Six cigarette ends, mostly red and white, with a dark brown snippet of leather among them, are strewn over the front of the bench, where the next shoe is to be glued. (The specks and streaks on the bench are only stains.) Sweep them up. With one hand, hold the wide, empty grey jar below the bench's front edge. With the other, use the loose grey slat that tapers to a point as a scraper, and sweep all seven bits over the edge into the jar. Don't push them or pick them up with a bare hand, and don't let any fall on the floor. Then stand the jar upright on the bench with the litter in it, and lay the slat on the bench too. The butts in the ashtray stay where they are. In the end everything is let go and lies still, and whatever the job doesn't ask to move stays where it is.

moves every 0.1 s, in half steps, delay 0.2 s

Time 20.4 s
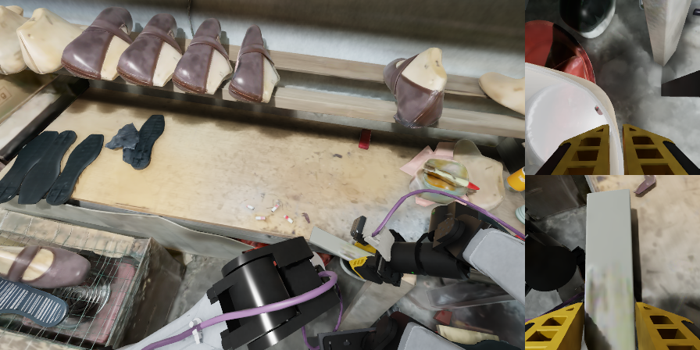C556 R559631287448581527548502588037 L545690275549585518514512402006

R530466576518500509490 L482498504
R535470585520500508490 L478498504
R522470601525500508490 L461498509
R508470612529500506490 L448496518
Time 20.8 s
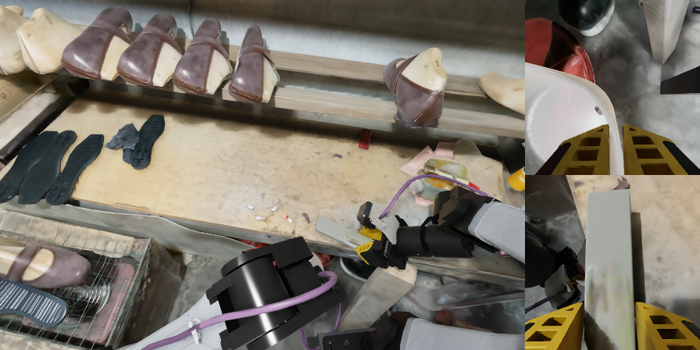C556 R563631294445580525548505588037 L543690274548586517514512402006

R499468598526500507490 L455494517
R468468585523502507490 L458494516
R445468573519504507490 L460492513501506494495
R436468564518504509490 L463492510502506492495
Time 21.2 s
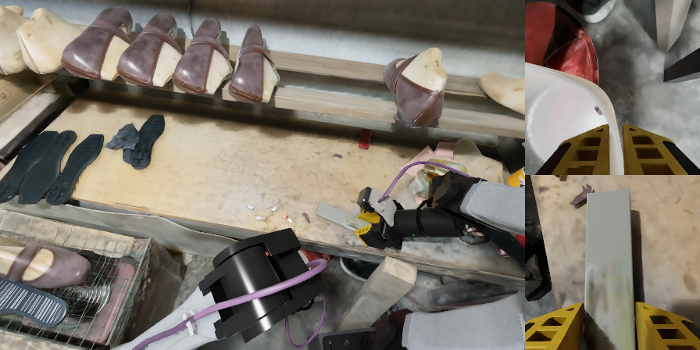C556 R564632304444578527546502589037 L533691276546587518516512402006

R437476553510508507490 L479494510501506494495
R447478547507510504490 L500496504503506495495
R454480546506510501490 L512494499501508494495
R473478540507510499490 L510496498500506496495
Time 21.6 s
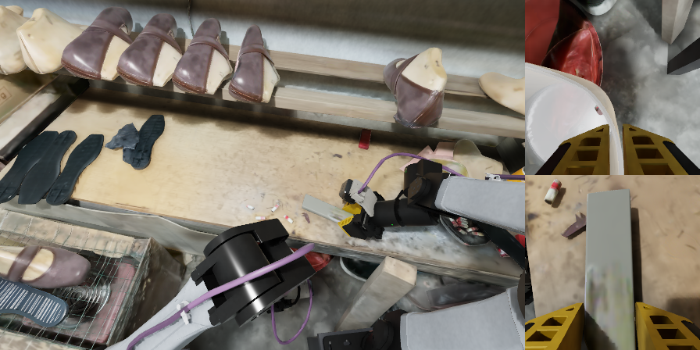C556 R555634310443578527544502590037 L527690278546587519517512402006

R490488533507510499490 L508498497500506496495
R499494529508508497490 L506498496499506497495
R499500524508504497490 L505500498
R496500521508502497490
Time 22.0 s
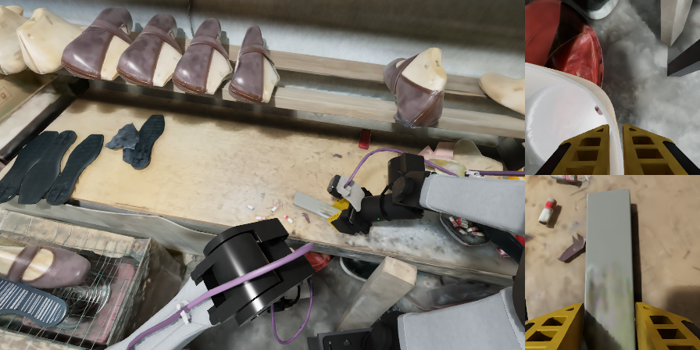C556 R551634312445579526546503588037 L528690278548586519515513402006

R496504516506504496490
R498510513505504496490
R499514511501504494490
R500516509499504493490
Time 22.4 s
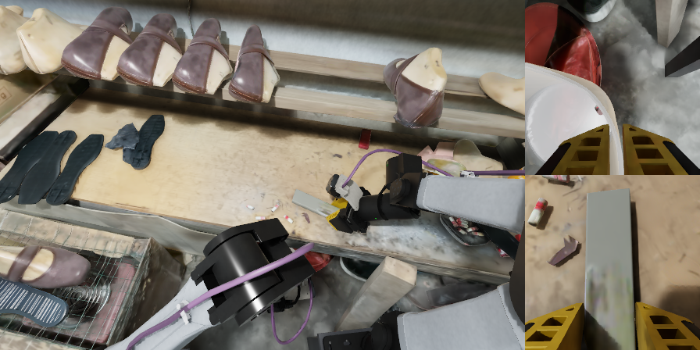C556 R550635314445578528547501588037 L528690277549585517513512402006

R501516507499502493490
R501516507499502493490
R502516505499502493490
R502516505499502493490
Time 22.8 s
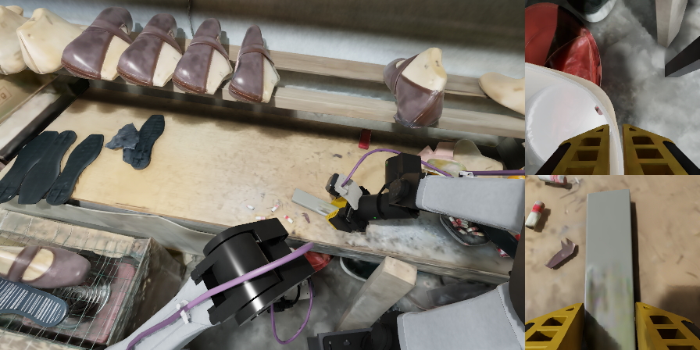C556 R550635315445578529547501588037 L528690277549585517513512402006

R502516505499502493490
R502516505499502493490
R502516505499502493490
R502516505500502491490
R502516505500502491490
R502516505499502493490
R502516505499502493490
R503516504499500493490
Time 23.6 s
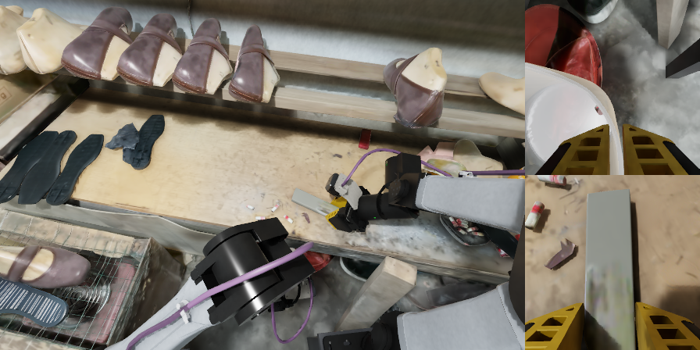C556 R550635315445578529548501588037 L528689278549585517514512402006

R503516504499500493490
R503516504499502493490
R503516504500502491490
R503516504500502491490
R503516504499502493490
R503516504499500493490
R501516503499500493490
R503516504499502493490
R499516497499502493490
R496516491497502492490
R492516480497502492490
R486514470495500493490
R482514461495500493490
R477516452489500495490
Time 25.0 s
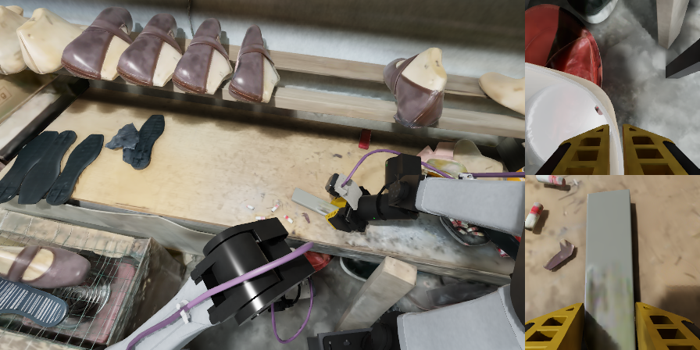C556 R550635315445578531548499588037 L528689278549585517514512402006

R475516444487500495490
R474516437483502498490
R474516433483502498490
R476516429481502497490
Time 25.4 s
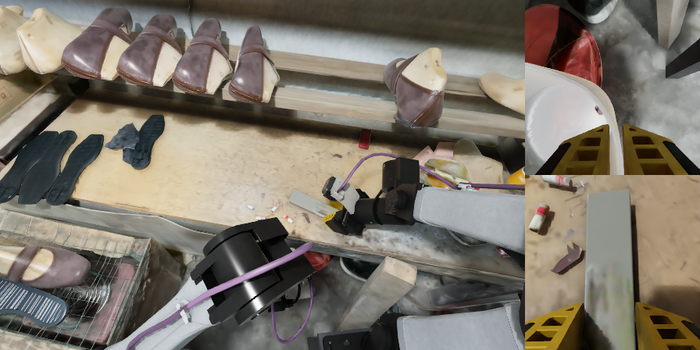C556 R548635313447578534548493588037 L528689278549585517514512402006

R478516430481502497490
R479514431480502499490
R479514431480502499490
R479514431480502499490
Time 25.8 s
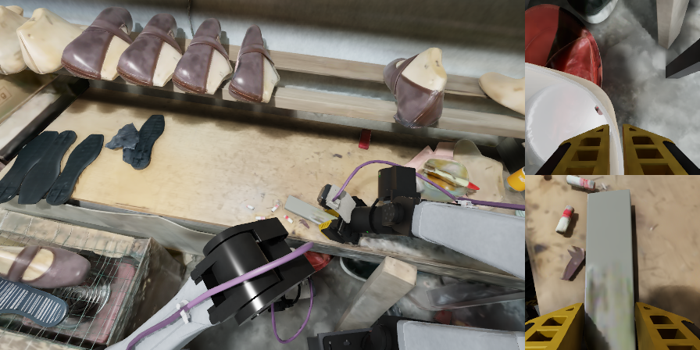C556 R545635308447578535547493588037 L528689278549585517514512402006

R478514430480502499490
R479514431480502499490
R479514431480504499490
R481514432481504497490
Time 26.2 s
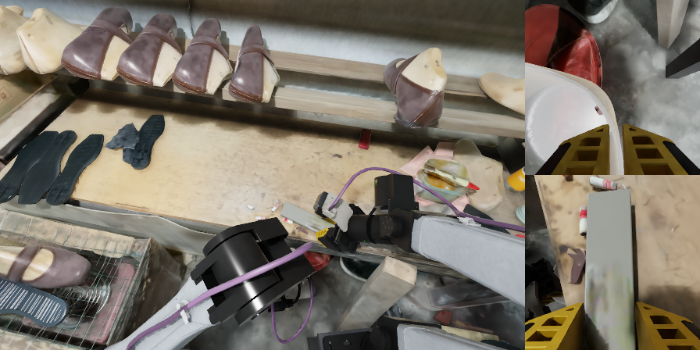C556 R542635303447578534547493588037 L528689278549585517514512402006

R481514432481504497490
R500500500500500500490 L500500500
R500500500
R504500506
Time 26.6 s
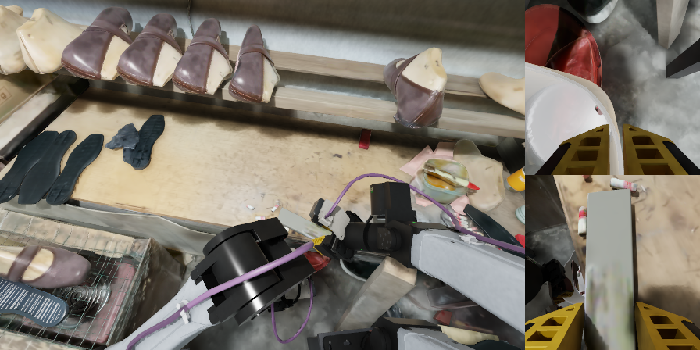C556 R539635299447578534547494588037 L528689278549585517514512402006

R502494505
R505496503
R505494503
R505494503
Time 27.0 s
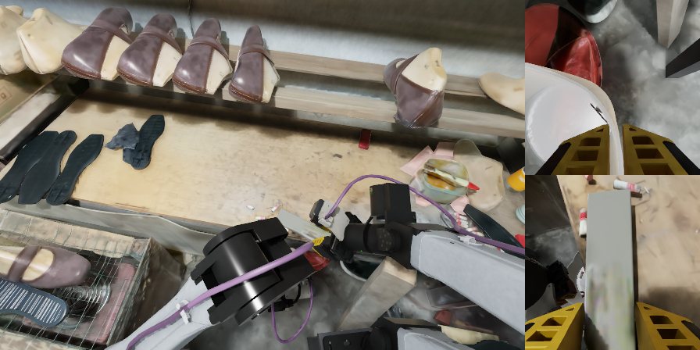C556 R539635299445577533547495588037 L528690278549585517513512402006

R505494503
R505494496500500496490
R505496489496500494490
R505498478494502495490
R502498465490502493490
R499498454488502492490
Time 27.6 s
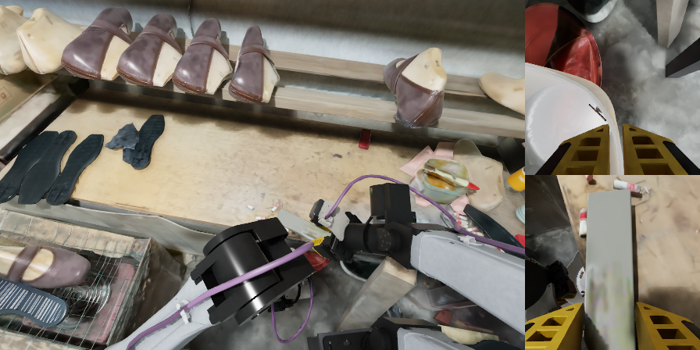C556 R539635299445577533547496588037 L528690278549585517513512402006

R493500452489502495490
R489500452491502495490
R488500453491504495490
R491474464493504496490
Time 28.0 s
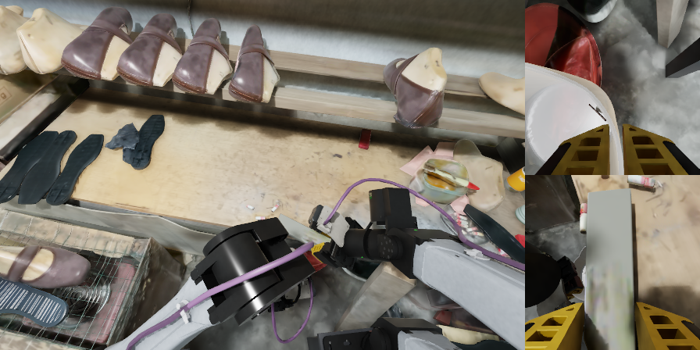C556 R538635294447579531547496588037 L528690278549585517513512402006

R498448481493504496490
R511438522499504502490
R520430562508504506490
R515440566513502509490
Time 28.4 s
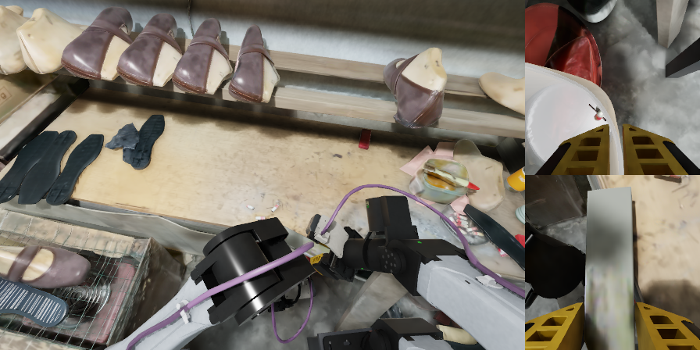C556 R537634288449582527547501588037 L528690278549585517513512402006

R518450574520496510490 L489498499
R520454583524492510490 L478498500498500499495
R526456590524494510490 L470496498
R523454604529492510490 L449494494494500499495
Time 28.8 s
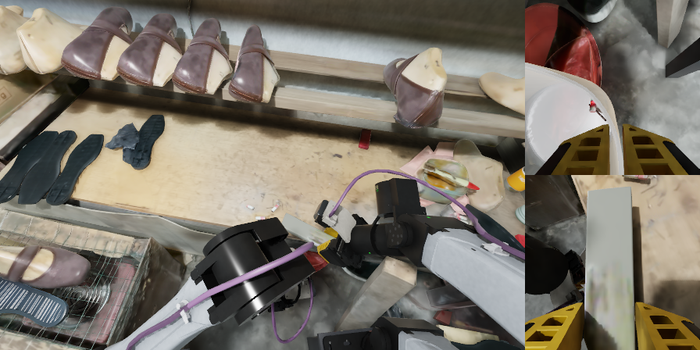C556 R542631294450583526550504586037 L528690278549585517514512402006

R518452613533490510490 L440488489492502498495
R516452609534492508490 L449484490494504495495
R482454601532494508490 L452476493496506491495
R448456592529494508490 L457470496497508487495
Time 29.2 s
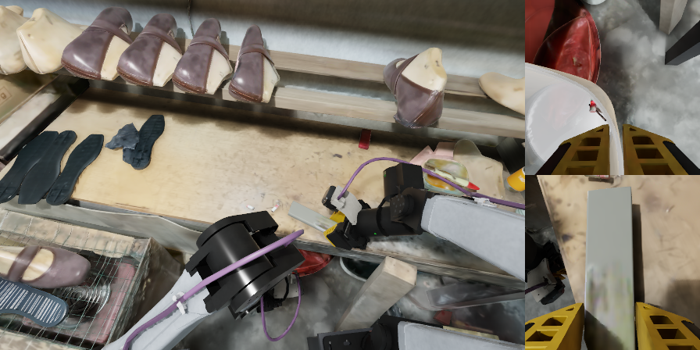C556 R547632304448582525550505587037 L518691277544588515517508402006

R441458580527496509490 L468468497500510487495
R430458579524500510490 L465468498500510487495
R430458579522504509490 L465468498502510487495
R433458578520506508490 L470468498502510487495
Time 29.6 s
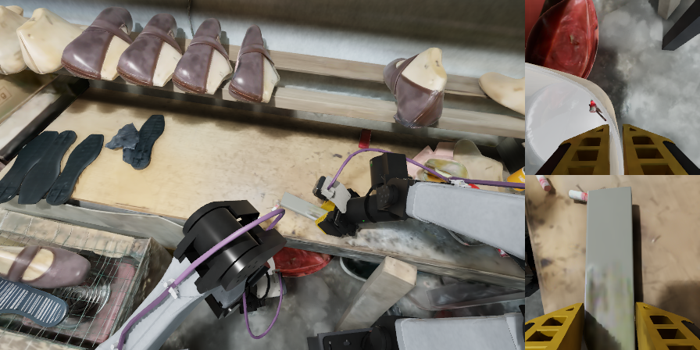C556 R541633311446580526546502589037 L507691276543590512518504402006

R439464574516506504490 L486470497504510488495
R453468570513510500490 L505474496504512488495
R458472564513508497490 L517474498505512487495
R470474554511508497490 L517474498505508487495
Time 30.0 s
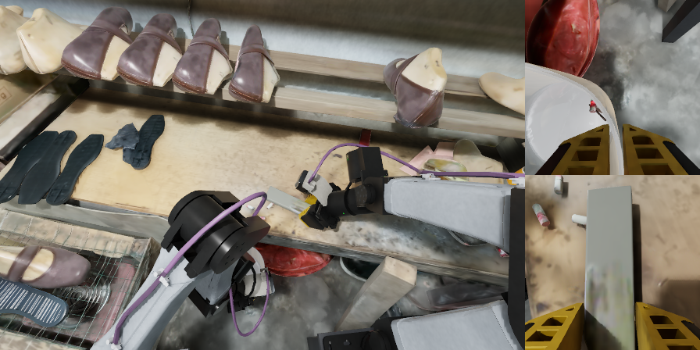C556 R531634316444579526545502589037 L500690276543589511518503402006

R482482545511508497490 L514476498502508487495
R491490538509508496490 L513478496501506489495
R497494532509506496490 L511482497500506491495
R499500529507506495490 L507488499501504494495
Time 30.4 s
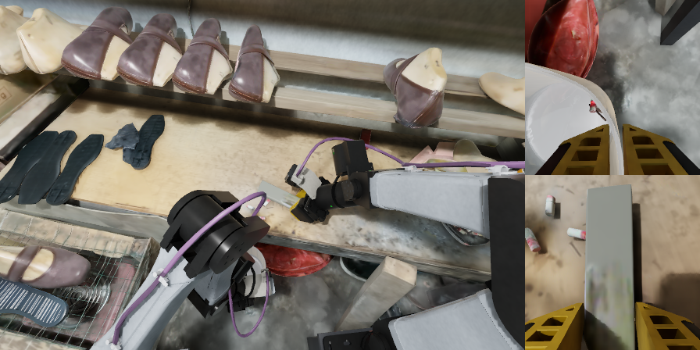C556 R527634319445579527545502589037 L501689276546588511516504401006

R501500525505506494490 L503494499
R502506523506506492490
R505512521503506490490
R506512519503506490490
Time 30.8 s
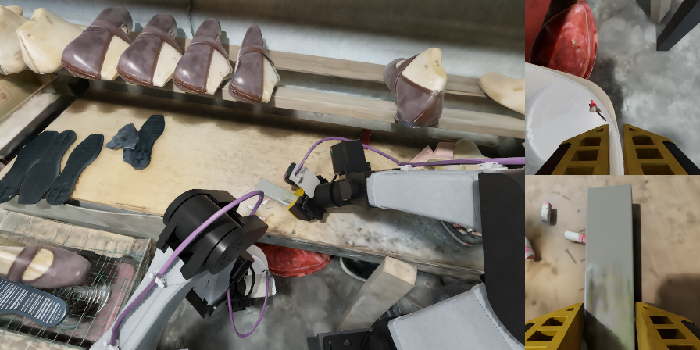C556 R526634321444578528545501589037 L503687276549586510514504401006

R506512519503506490490
R507512517503506490490
R507512517503506490490
R507512517504506488490
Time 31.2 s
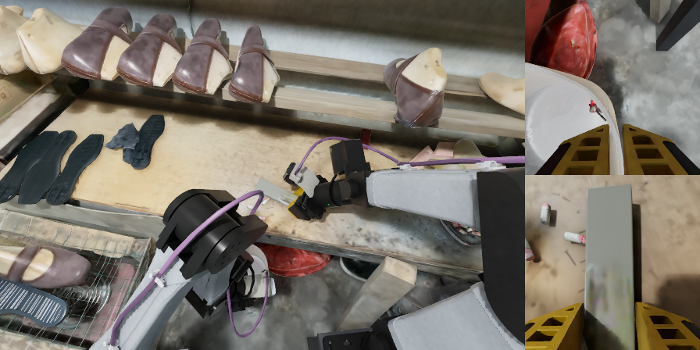C556 R526634321444578528545501589037 L503687276549586510514504401006

R507512517504506488490
R507512517503506490490
R507512517503506490490
R507512517503506490490
R507484513504506488490
R507456508504506488490 L497500501
R509442514505506491490 L493500501
R509428518507506495490 L490500502
R510434528508504497490 L488500501
R509440539513502502490 L489500499
R503456542515502501490 L489500499
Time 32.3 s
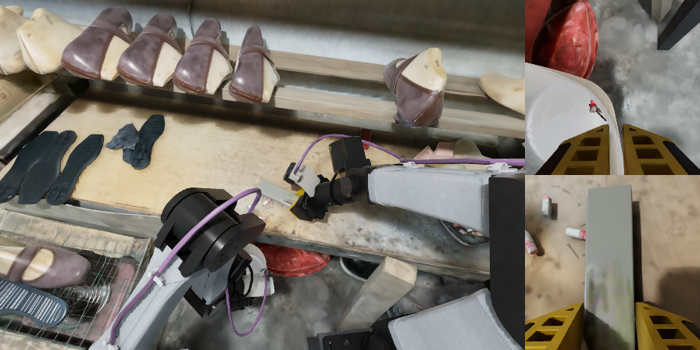C556 R527633319448582525546503589037 L501687276549587511515504401006

R502474539515500501490 L490500497
R496476534515500501490 L494500499
R495484536515500501490
R495484536517500502490 L502500496
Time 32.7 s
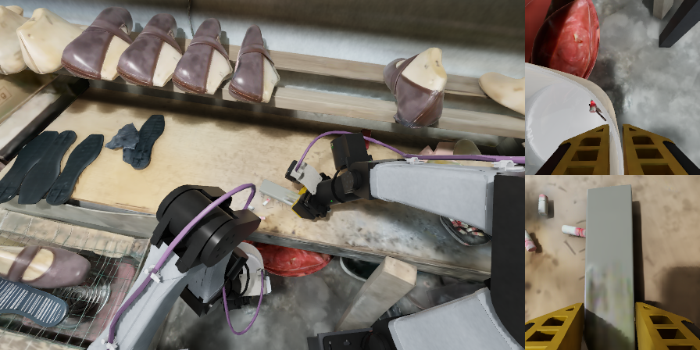C556 R528633320450583524547504588037 L499687277548587511515504401006

R494488538519498503490 L503500495
R494488533517500502490 L503500495
R495492527515500501490 L502500496
R497496523512500499490 L500502496
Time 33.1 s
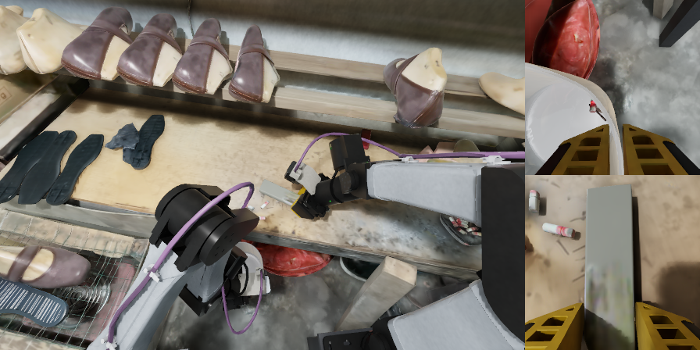C556 R528635321450583525547503588037 L499687277549587511515504401006

R498498521510500498490 L500502496
R502502519508502497490
R503504515506502496490 L499502497
R503504515506502496490 L499502497
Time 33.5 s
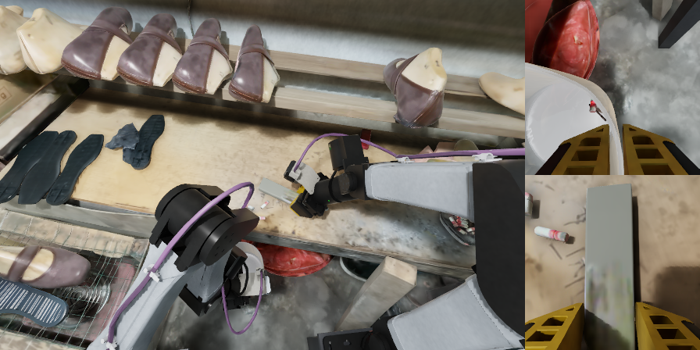C556 R528635323449582526547501588037 L499687277550586511514504401006

R503504515506502496490 L499502497
R503502515506502496490 L499502497
R503502515506502496490 L499502497
R504502513506502496490 L499502497
R504504513505502496490
R504504513505502496490
R504502513506502496490
R504502513506502496490 L496502498
R504502513505502496490
R504502513505502496490
R504502513506502496490
R504502513506502496490
R504502513505502496490
R504502513505502496490
R504502513506502496490
R501502507505502496490
R497502501505502496490
R491500491503502495490
R487498482501502494490
R481496472
R478496464
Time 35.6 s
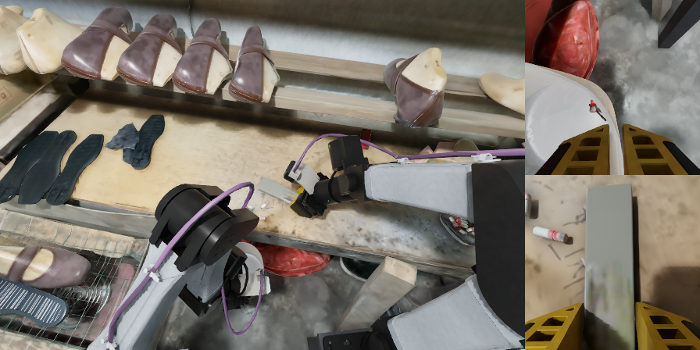C556 R528635323449582527547499588037 L499687277549586511514504401006

R479494458
R480496456
R481494454
R480494456
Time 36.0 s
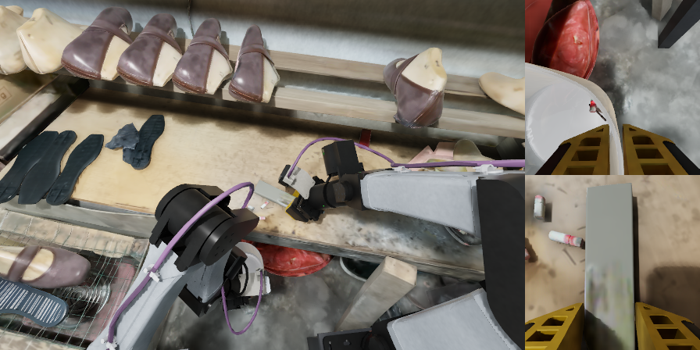C556 R525635320450582529546497588037 L499687277549586511514504401006

R480492456
R480496456
R482496457
R482500457
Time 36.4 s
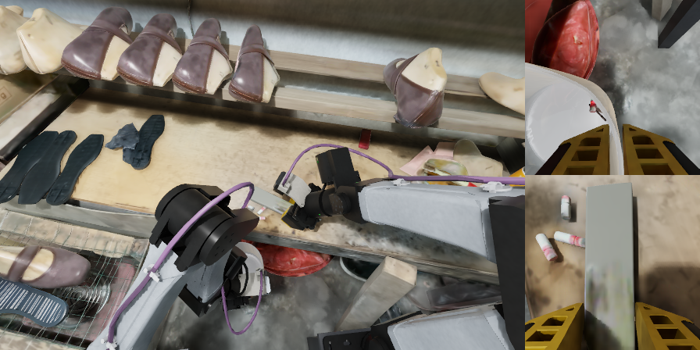C556 R522635315451582528546497589037 L499687277549586511514504401006

R482498457
R481496454
R476494445
R477496448494502499490
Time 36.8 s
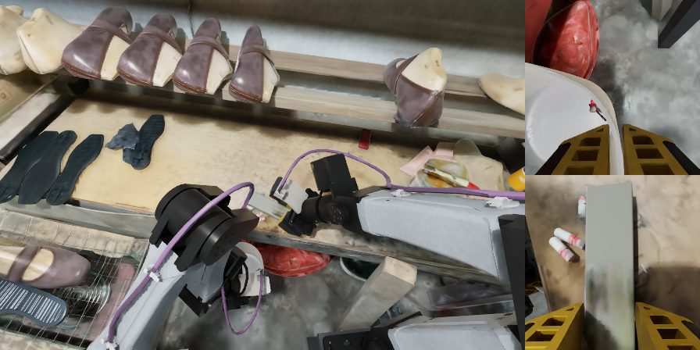C556 R519635311451582529547496588037 L499687277549586511514504401006

R484496458494504499490
R485496459496504500490
R484494456496504500490
R484492456
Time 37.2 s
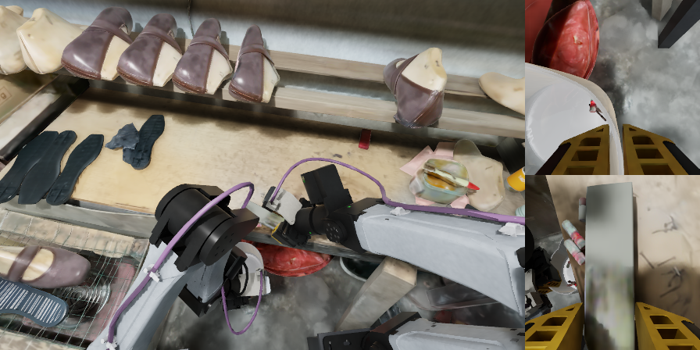C556 R516635305451582528546497589037 L499687277549586511514504401006

R485494459
R489494465
R491498470
R494498477
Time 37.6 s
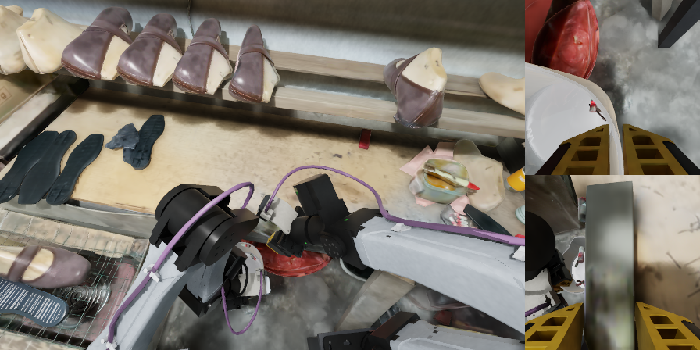C556 R513635299451583528546497589037 L499687277549586511514504401006

R493498478
R493500474
R491500470
R491504469
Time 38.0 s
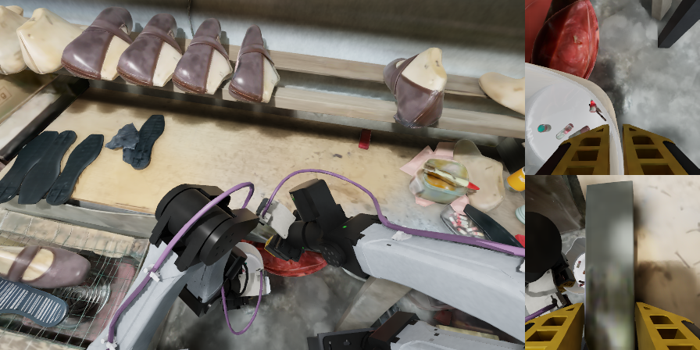C556 R512635298452583529547496588037 L499687277549586511514504401006

R494504472
R497502476493502501490
R498502477493502501490
R498502477493500501490
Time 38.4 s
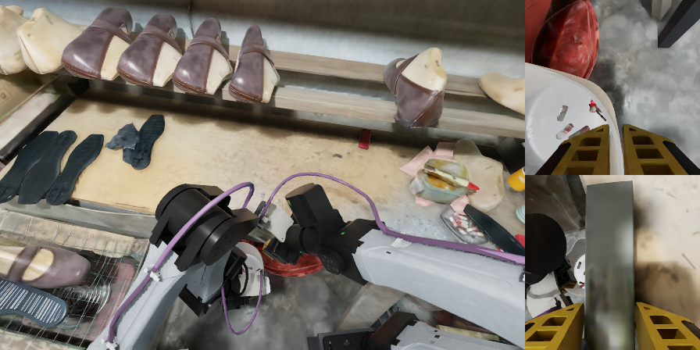C556 R511636297452582530547495588037 L499687277549586511514504401006

R500500500500500500490
hold
hold
R502500496
R502498496
R502498496
R502498496
R502498496
R502498496
R502498496
R500498496
R500498496
R500498496
R501496498
R501496498
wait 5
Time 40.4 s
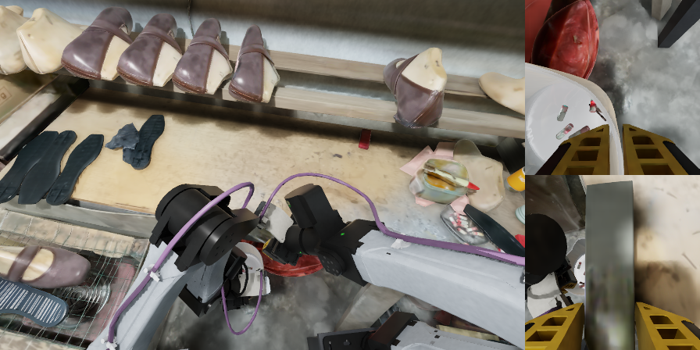C556 R511636296452582530547495588037 L499687276549586511514504401006

hold
hold
R498498504
R499484506
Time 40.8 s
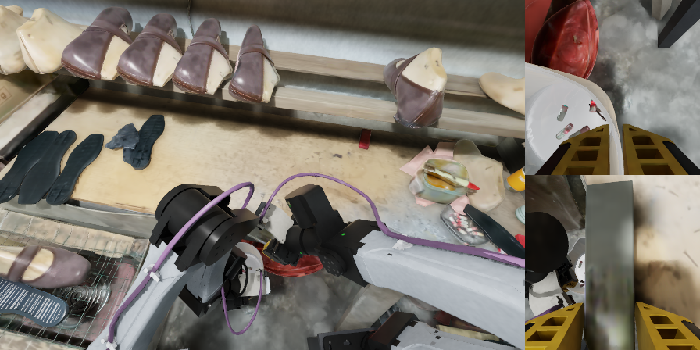C556 R511635296453583530547495588037 L499687276549586511514504401006

R499472511
R509450522 L509500491
R515430537 L518500482
R534434551506498505490 L536500465497498501495
R543444556511494510490 L554498451497496501495
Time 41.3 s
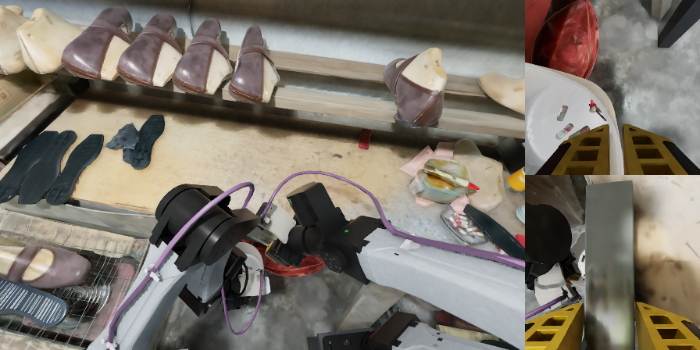C556 R514634295455586526548498588037 L499687276549586510514504401006

R530458547512490511490 L545496469500492500495
R527464543514486512490 L540474483502488501495
R528460550516484513490 L536450491503484499495
R525460556518486514490 L535442498504484500495
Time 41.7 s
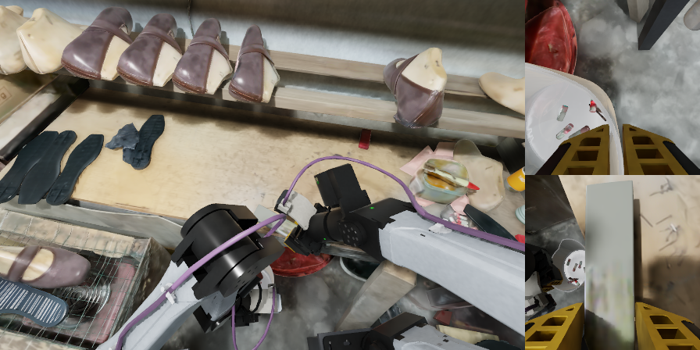C556 R524631298458587524551501586037 L506687266549587503507499400006

R526464558518486514490 L535418507506488496495
R524470550516484513490 L524410519506488496495
R530472551514484512490 L507402522506488501495
R520472549517486511490 L500428518505490503495
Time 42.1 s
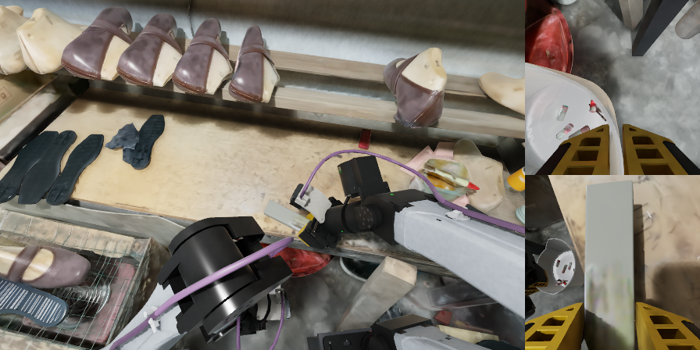C556 R532630302455586523550503587037 L510679262549587503509498400006

R520472549518486509490 L494432515504490506495
R524474549516486508490 L492428512501492507495
R537474555515488510490 L492412512502492505495
R526476550516490508490 L497426514504492502495
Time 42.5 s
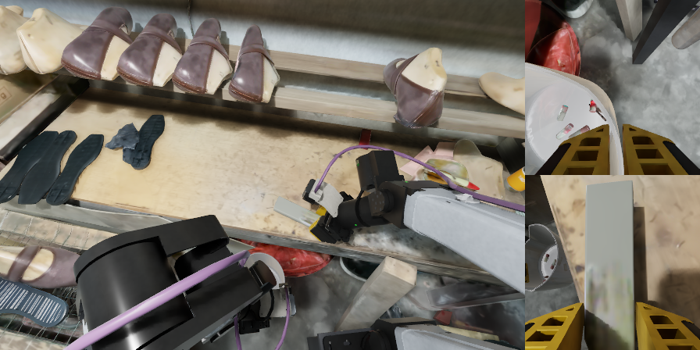C556 R538629305453585522548504588037 L511667263550587504510499401006

R524480546516488508490 L494428512503492504495
R522486541513488509490 L489430508500492509495
R530490547513490509490 L492410512501492507495
R524488546514492507490 L503420520504492502495
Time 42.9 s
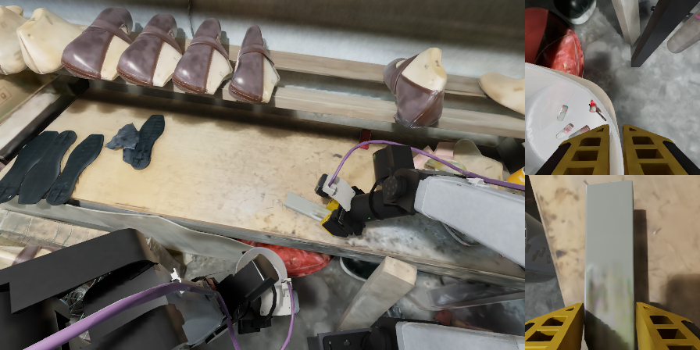C556 R544629308452585521546504589037 L511656263550587504510499401006

R509494539515492506490 L509414522504492500495
R497504532514492507490 L505412521504492502495
R497514532514494507490 L503396520504492502495
R496510534514496507490 L509408522505492498495
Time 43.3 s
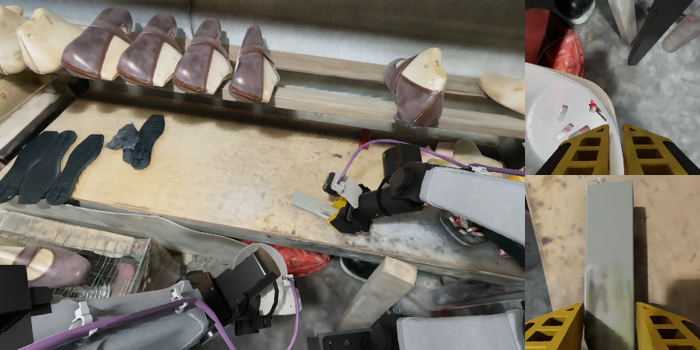C556 R549630310451585520545505589037 L510646262548588503511498401006

R496508534517496506490 L507406522506492496495
R497508532517496506490 L501406516504492500495
R496512529515498506490 L501392516504492500495
R495508527514498507490 L508402520506492496495
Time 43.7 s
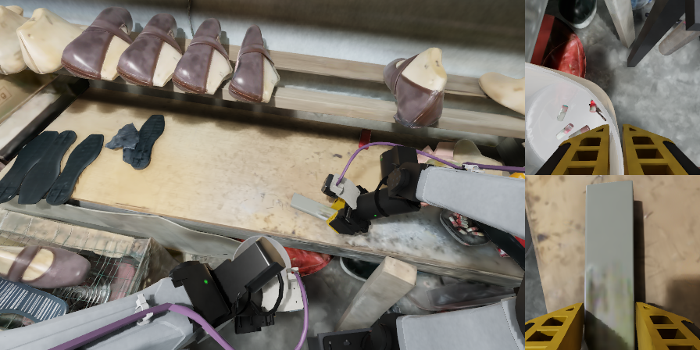C556 R549632310450585519544506590037 L510635263547588503511497401006

R497506528515498506490 L507398522506492496495
R496504529515498506490 L500398518505492498495
R497504528514498507490 L499384520505492498495
R495504527512498506490 L502398519507492495495
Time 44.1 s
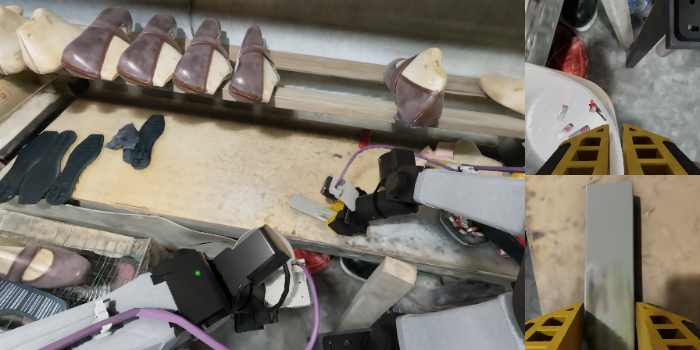C556 R549634310450584519543505590037 L511624263547588502511497401006

R496500525512498506526 L498414544507486495495
R496500525513498505526 L491430565505480498495
R496500525513498505523 L491436574505480498495
R496500525513498505500 L499450585506480496495
